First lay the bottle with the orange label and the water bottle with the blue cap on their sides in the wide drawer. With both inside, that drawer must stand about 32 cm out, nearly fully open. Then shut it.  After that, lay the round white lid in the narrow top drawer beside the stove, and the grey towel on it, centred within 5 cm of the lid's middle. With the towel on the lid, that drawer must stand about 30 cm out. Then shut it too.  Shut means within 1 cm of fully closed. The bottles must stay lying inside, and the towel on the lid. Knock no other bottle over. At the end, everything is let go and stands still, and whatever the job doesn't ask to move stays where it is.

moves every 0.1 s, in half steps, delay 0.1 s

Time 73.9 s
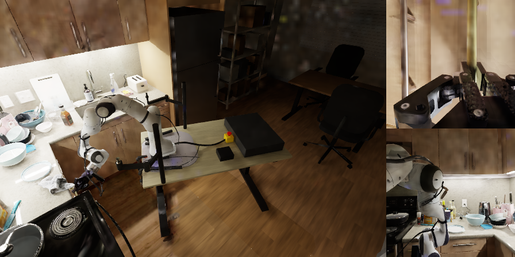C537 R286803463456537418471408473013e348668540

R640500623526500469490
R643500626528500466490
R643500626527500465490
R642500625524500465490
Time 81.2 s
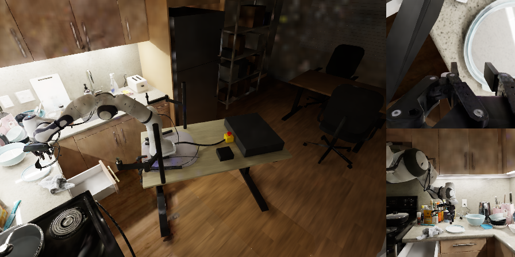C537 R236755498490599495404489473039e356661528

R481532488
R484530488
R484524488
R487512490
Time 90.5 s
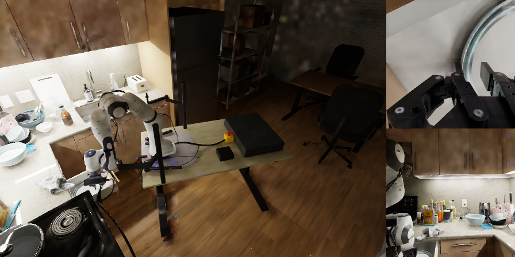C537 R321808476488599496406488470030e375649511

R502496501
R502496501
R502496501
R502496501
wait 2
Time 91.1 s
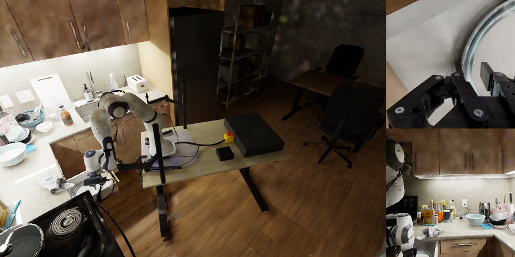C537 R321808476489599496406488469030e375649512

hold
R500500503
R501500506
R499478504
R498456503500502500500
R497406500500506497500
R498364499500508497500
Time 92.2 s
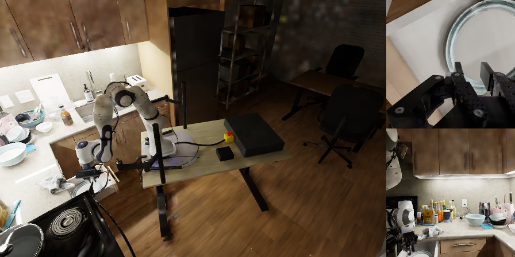C537 R318783474490599498404490473030e387635522

R445346483496514495510
R415366470496514495505
R380400457495516494511
R355428446495516494506
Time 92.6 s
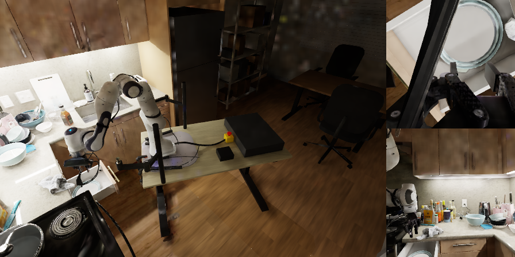C537 R311757473491600499403491479041e395627532

R336456439496514492512
R325478433496512492508
R330496429494510491511
R340504429494508491505
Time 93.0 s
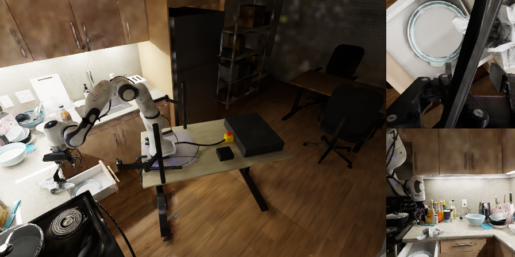C537 R290744469492600499401492488054e389631528

R371512438494504491506
R398514446495502494500
R432518454495498494500
R459520461494496495500
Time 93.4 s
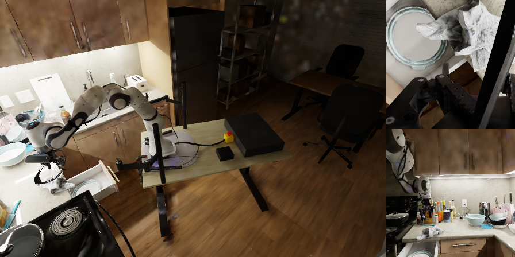C537 R274742464494600501400494493060e378640522

R474520468492496494500
R483518472491496496500
R485516476491496496500
R487518478491496496500
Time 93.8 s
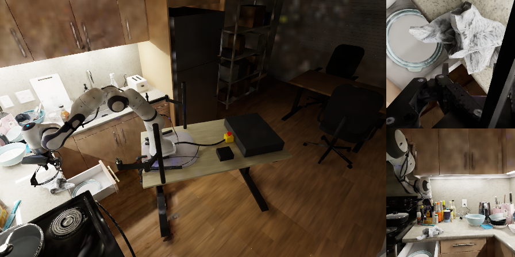C537 R271742462494600501400494493060e375643520

R488516483495496496500
R491514488
R494508491
R499502494
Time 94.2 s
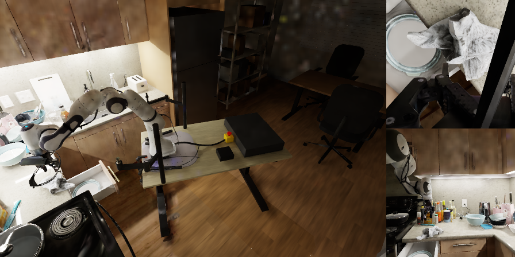C537 R270745460496600498400496492060e373645519

hold
R504494501
R504496501
R504498501
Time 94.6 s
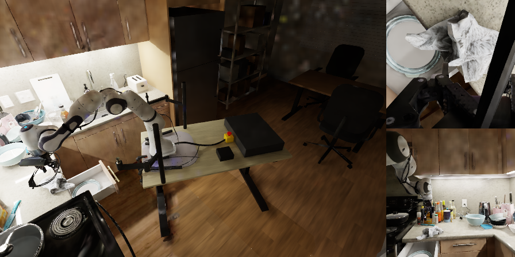C537 R269745460496600498400496492060e373646519

R506498502
R506498502
R506498502
R505498504
R505498504
R505498504
R503510502
R503522502
R503548502
R500570500499502502500
R492588497
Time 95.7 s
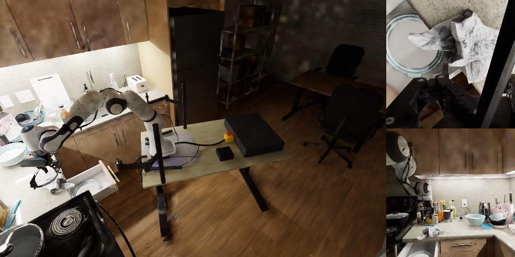C537 R271747460497600499400497491060e372647518

R489598494498504503500
R486594492498504503500
R486584492498504503500
R484568491498504503500
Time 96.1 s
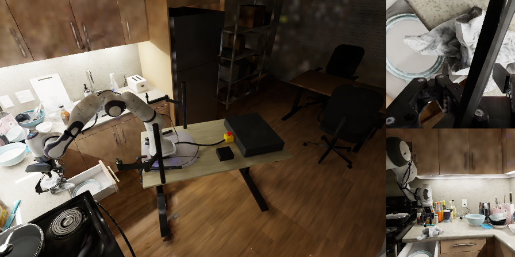C537 R271760461497600499400497492060e370650517

R486556489496504505500
R486542489496504505500
R487532490498504503500
R489522492
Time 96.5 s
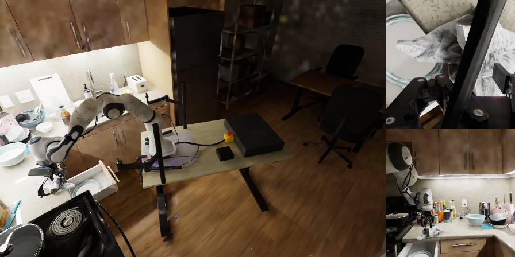C537 R271767461497600499400497492060e368653515

R486516492498504503500
R486514492496504505500
R486514492496504505500
R487514490498504503460
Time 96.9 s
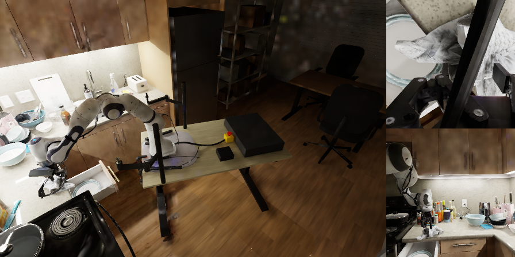C537 R271768461497600499400497492060e368653515

R489516492498504503460
R490514493498504503460
R492512494499502502460
R495510496500502500460
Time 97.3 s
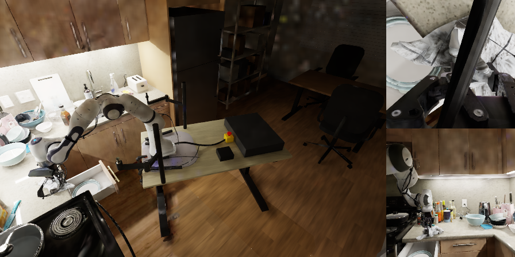C537 R270768460496600498400496493038e368653515

R497510498500500500464
R497510498500500500464
R497510498500500500464
R497510498
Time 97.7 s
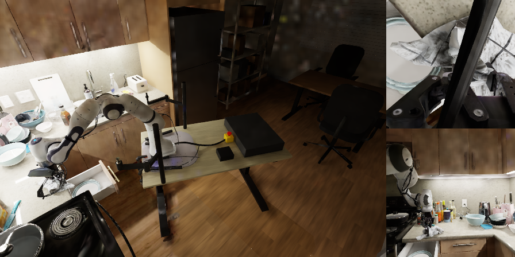C537 R270768460496600497400496494036e368654515

R497508498
R497508498
R497508498
R497508498
R497508498
R497508498
R497508498
R497508498
R498496499
R500482500
R503446502
R506412505
R519374514
R533346523501496498490
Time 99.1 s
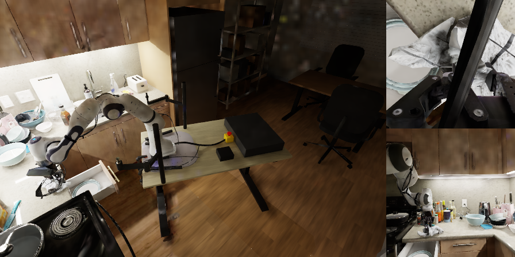C537 R269765459495600497400495494035e369652516

R558346539502488497490
R580358553504480498490
R620398573504464498490
R649430588506454499490
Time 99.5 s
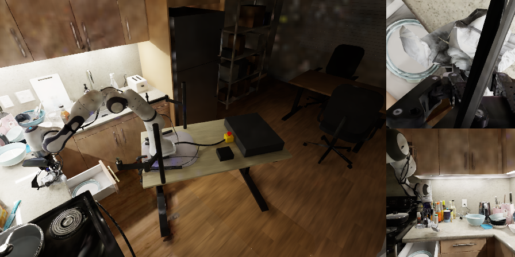C537 R273747460495600495401495491035e375643521

R672466600507446500490
R682486605506442502490
R668516599505446504490
R651538592503450502490
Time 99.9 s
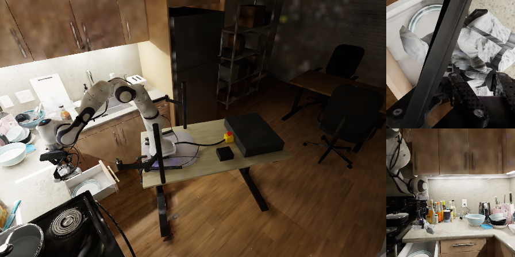C537 R292744469498600495405497469035e387632529

R618570576502460504490
R587594564502468504490
R558610546502478504490
R536618532502484504490
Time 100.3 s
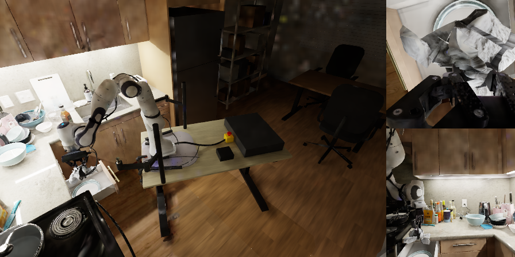C537 R308756478498600495412496453035e393628533

R512614514502490501490
R498612503502492501490
R478590486500492500490
R462572471500492500490
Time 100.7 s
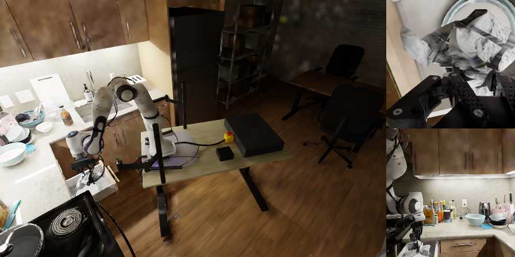C537 R311775480498600496413496451035e387632528

R449552459500492500490
R441540453499492502490
R445538456499494502490
R453542462500494500490
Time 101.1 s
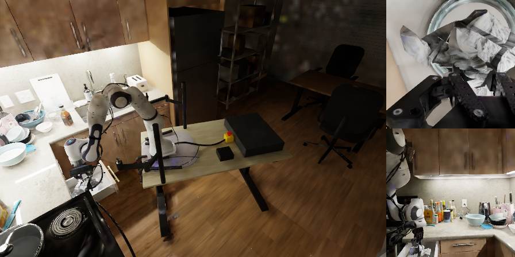C537 R305785475497600496413496451035e378640522

R468544473500494500490
R479542482
R487532490
R492520494
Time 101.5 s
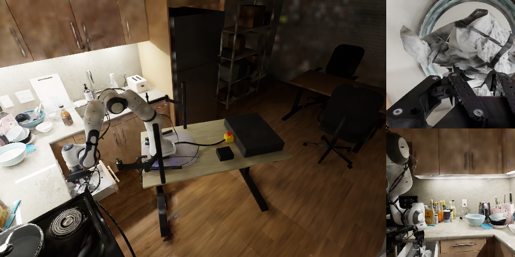C537 R301793471497600496413496451035e373646518

R496508499
R500508500
R500508500
R500510500501494498490
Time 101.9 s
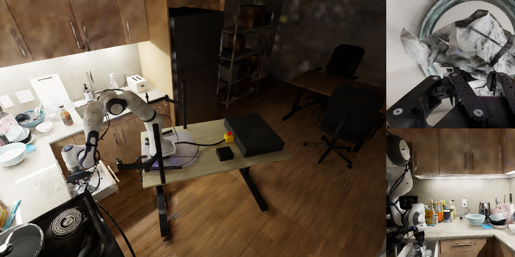C537 R300794471497600496413495451035e372647518

R500508500501494498525
R502508501501494498525
R502508501501494498525
R500506503500494500519
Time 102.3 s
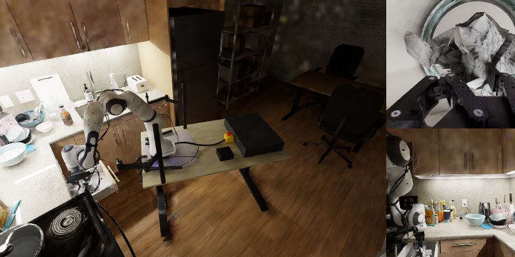C537 R300795471497600496413496451045e372648517

R497498500500494500510
R496492502
R496490502
R499490502
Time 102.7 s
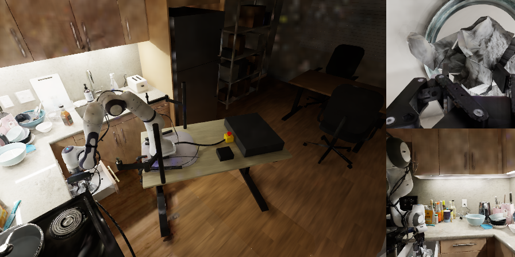C537 R300796471498600496414496449060e371649517

R500492503
R502492504
R502494504
R504494505
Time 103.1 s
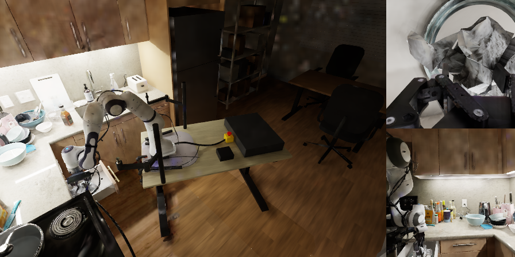C537 R300796470497600496415495448060e371649517

R503494502
R503494502
R505494504
R505496504
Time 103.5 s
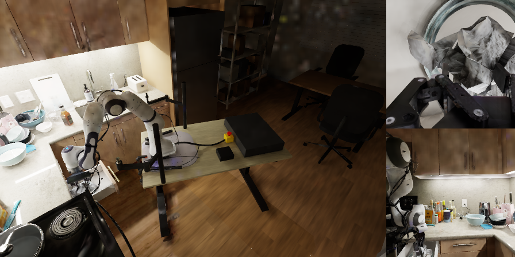C537 R300795470497600496415495448060e371649517

R505496504
R505498504
R503500502
R503502502
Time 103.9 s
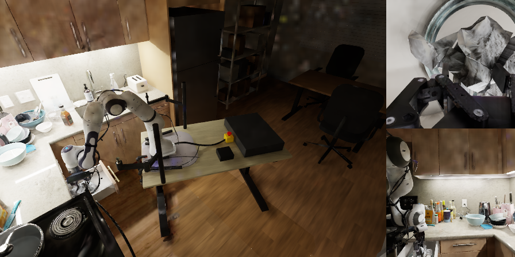C537 R300795471498600496415496448060e371648517

R503502502
hold
hold
hold
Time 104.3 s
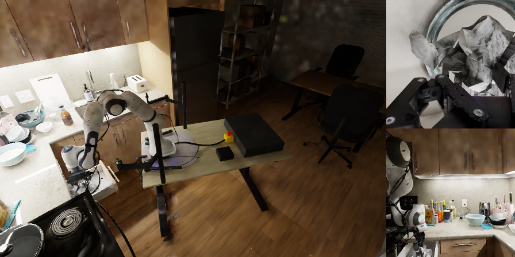C537 R300795471498600496415496448060e371648517

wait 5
R500476500493498500500
R500452500488496499500
R509412514474488495500
R521382528459482491500
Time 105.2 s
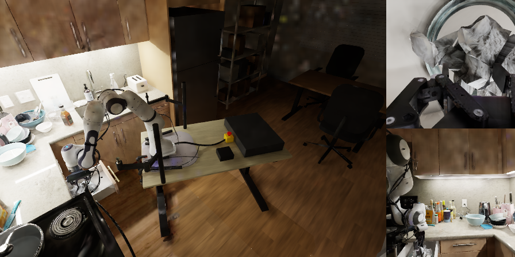C537 R300792471498600493415495447060e372646520

R541384559450476490492
R553398585448474489492
R566420598447472490489
R572434597447472490495
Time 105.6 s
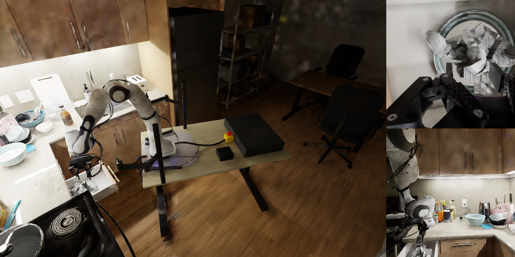C537 R304777478506594468420485442051e376636536

R584456604446474502491
R591472609448478513500
R600504610458488529500
R577510581475494526500
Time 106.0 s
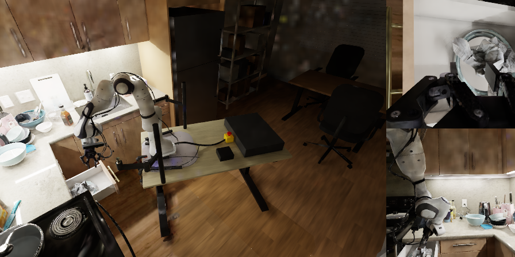C537 R316772495511582443427468440042e384630548

R577526573483500532500
R553516543489500524500
R561532559489504534500
R569548577489508544500
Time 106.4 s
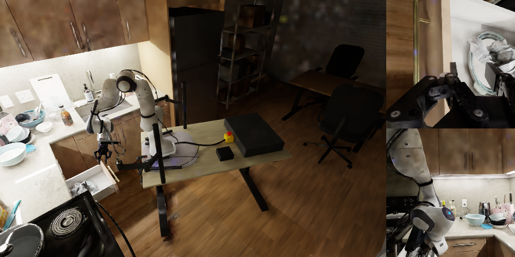C537 R327776506499575434433451444042e388627552

R573576583489512552500
R577598581488516556500
R545608534489512544500e381574581
R513618490491510531500e355598573
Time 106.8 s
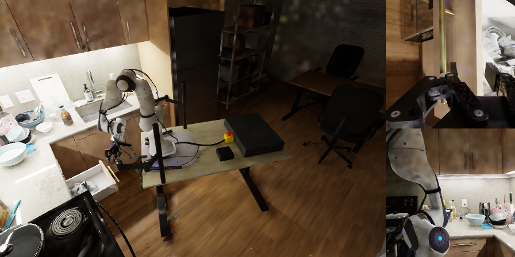C537 R338784515479570431443434450042e386629556

R489612459492504517500
R471600438494500505500
R464576445
R465558453
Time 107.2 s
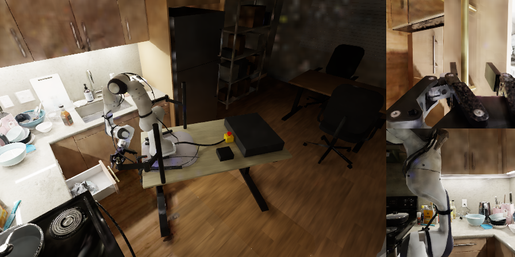C537 R340796512469565430449427454042e371638562

R473538469
R480526483
R486520492
R488516496
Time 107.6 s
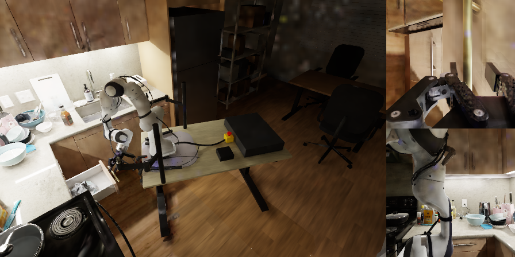C537 R337801508470564429450426455042e365644563

R489516494501500498460
R489516494501500498460
R492516494501500498460
R496512495501500498470
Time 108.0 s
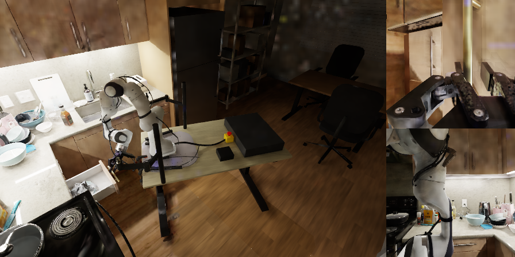C537 R336801508469564430450426455025e364644563

R498508496501500498479
R496502495498500499487
R498502496498500499487
R498502496498500499487
R498502496
R498502496
R498502496
R498502496
R498502496
R498502496
R498502496
R498502496
R498502496
R491502488
R483502482
R464502465
R446502449
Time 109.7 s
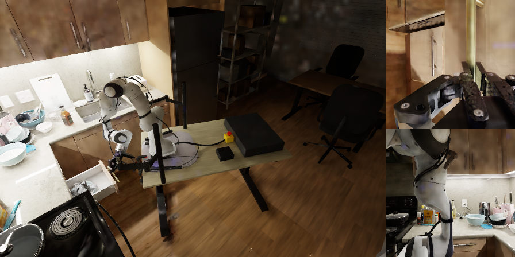C537 R336802508469565430450427454013e363645563

R428502433
R418502423
R413502419
R413502419
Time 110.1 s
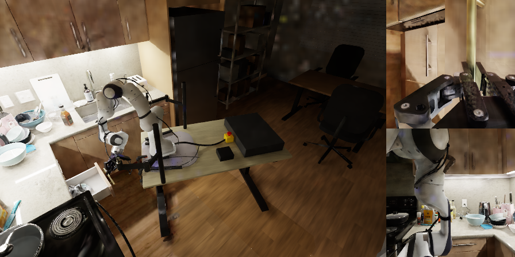C537 R328802501469565430450427454013e361647559

R420502427
R428502433
R444502448e483520472
R457502460e487516478
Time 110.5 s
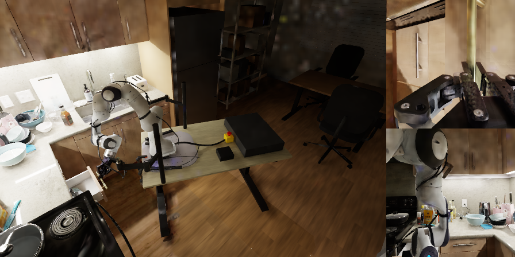C537 R318802491470565430450426454013e359650555

R472502474
R483502482
R490502490
R493502492
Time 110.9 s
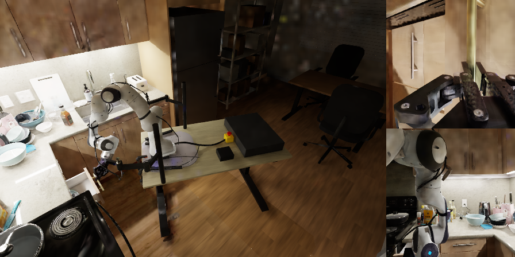C537 R314802488470564430451426454013e358651553

R493502492
R493502492
R493502492
R495502494
R498502496
hold
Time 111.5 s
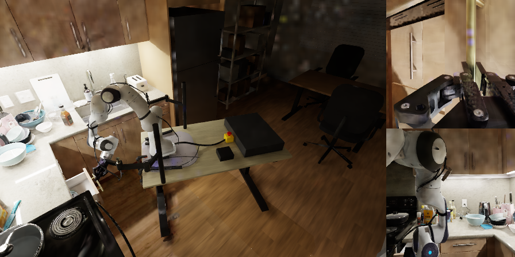C537 R313802487469564430450426455013e357651553

hold
R504502501
R504502501
R504502501
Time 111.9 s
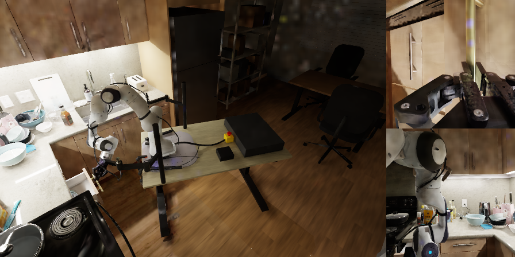C537 R313802487469564430449426455013e357652553

R504502501
R504502501
R504502501
R504502501
R492502491498498503490
R480502480494498508490
R451500453484498518490
R420498427475498529490
R394498402468498539490
R377496387463500545490
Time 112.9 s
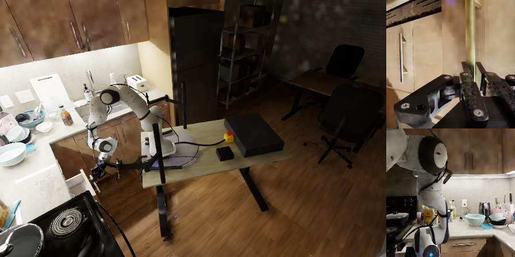C537 R308802482466558426453421460013e355655552

R376496386466500542490
R378496390471502538490
R396498406480502530490e467576465
R412498421489502522490e477558460
